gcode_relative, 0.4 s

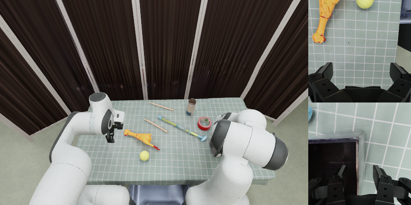R 388 -483 90, -1 5 -100, 15 -99 -5, 39. L 331 251 313, -1 1 -100, -100 -1 1, 85. Camera -116 -9 1147, 63 3 -77, 1 -100 -3

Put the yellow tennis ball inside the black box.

T1 G91 G1 X0.0 Y-0.2 Z49.4 A-0.4 B-0.1 C0.3 S84.6
